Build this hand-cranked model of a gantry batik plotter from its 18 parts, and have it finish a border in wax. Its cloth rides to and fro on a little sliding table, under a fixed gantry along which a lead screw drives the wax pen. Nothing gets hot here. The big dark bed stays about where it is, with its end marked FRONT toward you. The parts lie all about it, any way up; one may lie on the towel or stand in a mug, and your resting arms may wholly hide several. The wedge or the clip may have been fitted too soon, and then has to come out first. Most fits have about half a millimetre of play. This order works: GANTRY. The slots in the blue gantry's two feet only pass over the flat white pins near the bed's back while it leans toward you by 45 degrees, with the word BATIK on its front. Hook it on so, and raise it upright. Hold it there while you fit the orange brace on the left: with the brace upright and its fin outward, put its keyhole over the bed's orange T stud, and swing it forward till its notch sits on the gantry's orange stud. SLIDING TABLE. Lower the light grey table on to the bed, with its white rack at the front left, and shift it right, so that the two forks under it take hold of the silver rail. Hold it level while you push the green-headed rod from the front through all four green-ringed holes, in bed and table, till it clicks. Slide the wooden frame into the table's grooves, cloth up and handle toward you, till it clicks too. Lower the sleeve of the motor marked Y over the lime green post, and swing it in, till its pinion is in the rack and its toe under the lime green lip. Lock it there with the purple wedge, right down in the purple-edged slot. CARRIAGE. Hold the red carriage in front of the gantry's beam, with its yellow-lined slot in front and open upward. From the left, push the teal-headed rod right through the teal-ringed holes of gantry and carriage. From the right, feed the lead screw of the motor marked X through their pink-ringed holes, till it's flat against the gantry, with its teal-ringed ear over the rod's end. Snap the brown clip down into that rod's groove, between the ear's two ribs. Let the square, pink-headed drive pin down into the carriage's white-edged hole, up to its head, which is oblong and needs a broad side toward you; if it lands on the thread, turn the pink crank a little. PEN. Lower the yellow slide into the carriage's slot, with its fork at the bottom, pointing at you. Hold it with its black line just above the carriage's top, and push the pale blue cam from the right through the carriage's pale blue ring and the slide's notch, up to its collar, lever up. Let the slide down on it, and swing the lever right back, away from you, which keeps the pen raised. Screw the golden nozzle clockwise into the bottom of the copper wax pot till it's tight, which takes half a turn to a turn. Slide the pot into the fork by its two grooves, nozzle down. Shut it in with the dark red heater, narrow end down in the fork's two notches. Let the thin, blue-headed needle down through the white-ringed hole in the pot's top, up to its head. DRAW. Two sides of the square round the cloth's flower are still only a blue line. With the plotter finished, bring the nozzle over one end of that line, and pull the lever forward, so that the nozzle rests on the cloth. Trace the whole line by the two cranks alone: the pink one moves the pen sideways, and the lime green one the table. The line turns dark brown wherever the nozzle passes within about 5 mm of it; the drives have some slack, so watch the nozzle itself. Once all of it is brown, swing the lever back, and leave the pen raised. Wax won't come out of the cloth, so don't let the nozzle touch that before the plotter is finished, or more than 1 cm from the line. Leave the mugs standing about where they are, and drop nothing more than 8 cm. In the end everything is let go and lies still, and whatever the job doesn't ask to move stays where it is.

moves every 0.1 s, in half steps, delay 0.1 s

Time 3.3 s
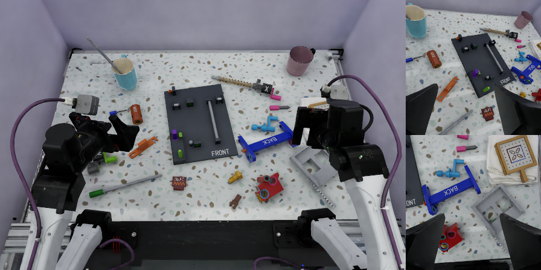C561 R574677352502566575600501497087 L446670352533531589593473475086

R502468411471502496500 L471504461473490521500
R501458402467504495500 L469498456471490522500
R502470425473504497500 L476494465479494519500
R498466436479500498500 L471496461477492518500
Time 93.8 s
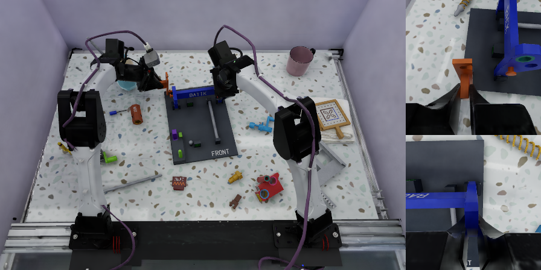C561 R516717410491588546599501517012 L465716423586544525527502404012

L497492503495498507490
L497488503498498506490
L497482503499498506490
L498482499502498505490
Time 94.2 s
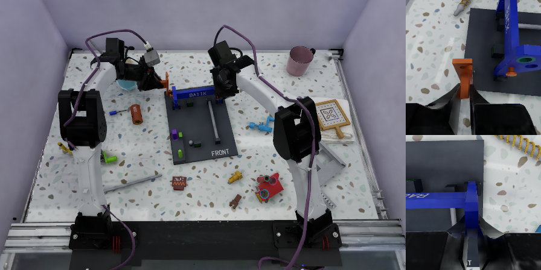C561 R516717410491588546599501517012 L465716423586545524527501404012

L498482495504498506490
L498484495504498506490
L499486493502498505490
L500486500504498506490
L502488505504498506490
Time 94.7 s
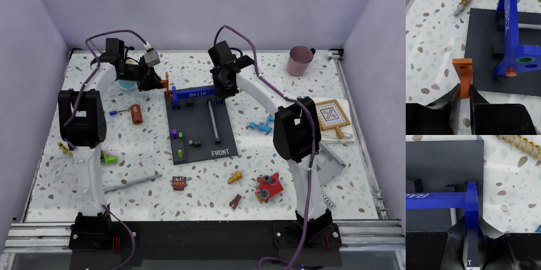C561 R516717410491588546599501517012 L465716423586545525527501404012

L502488510504498506490
L502492505502498505490
L501498503501498507490
L501502498499498506490
L501502498499498506490
L501504498499498506490
L501502498499498506490
L501502498499498506490
L501504498499498506490
L501504498499498506490
L501504498499498506490
L499504497499498506490
L499504497499498506490
L499504497499498506490
L499504497499498506490
L499504497499498506490
L499504497499498506490
L499504497499498506490
L493490497503498499490
L485478495506498492490
L478480495507498490490
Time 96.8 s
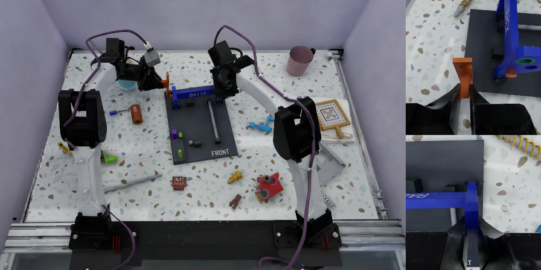C561 R516717410491588546599501517012 L466716423587543525527502404012

L474480495505498489490
L472484494503496493490
L469484495502494496490
L474484495498494499490
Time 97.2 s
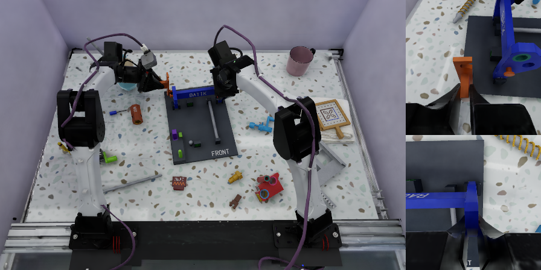C561 R516717410491588546599501517012 L466716422590535524524503403012

L481484494496494505490
L481484494495492507490
L483484495495492507490
L485486494497492507490
L487486494496492509490
L489488495496492509490
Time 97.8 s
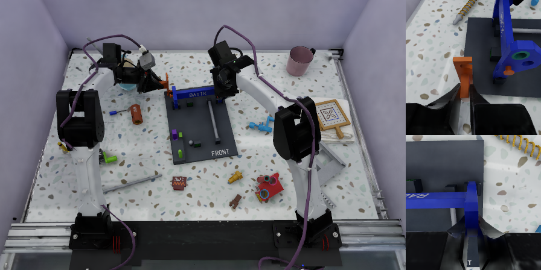C561 R516717410491588546599501517012 L465716422591535524524503403012

L488492497494492508490
L487498499494492508490
L487502499494492508490
L487500499494492508490
L487500499494492508490
L487500499494492508490
L487500499494492508490
L487500499494492508490
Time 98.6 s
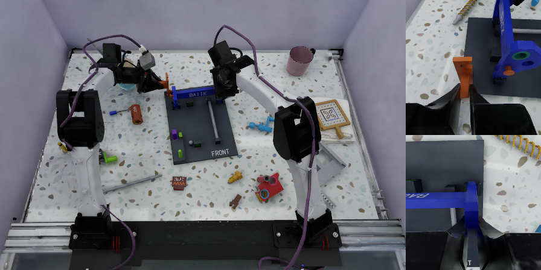C561 R516717410491588546599501517012 L465716422591535524525503403012

L487500499494494508490
L487500499494494508490
L489500500496494509490
L489500500497494507490
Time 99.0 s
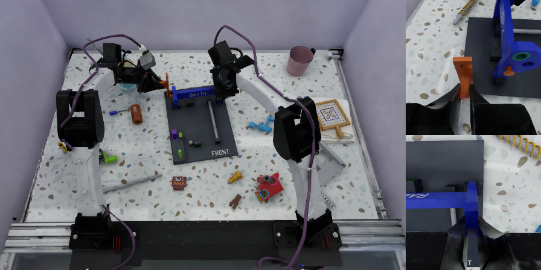C561 R516717410491588546599501517012 L466716422590536525525503403011

L487500501498494506490
L487500501
L487500501
L487500501
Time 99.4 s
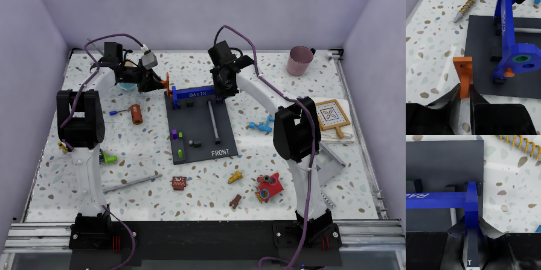C561 R516717410491588546599501517012 L466716422589538525526503404011

L487500501
L488500502
L491500500
L493500501
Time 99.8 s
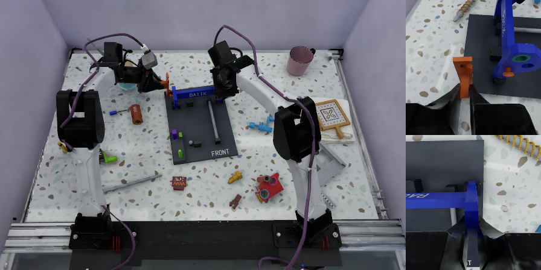C561 R516717410491588546599501517012 L466716422589539525527501404012

L497500503
L496500505
L496500505
L496502505
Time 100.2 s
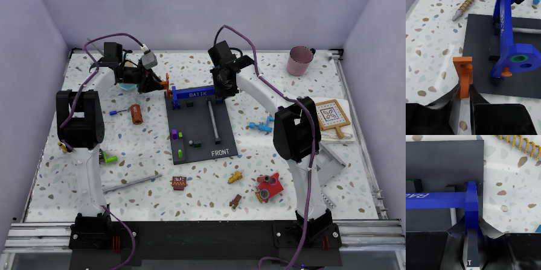C561 R516717410491588546599501517012 L466716421589539525527501404012

L497502503
L495502502502502496490
L495504502501502492490
L495504502502502490490
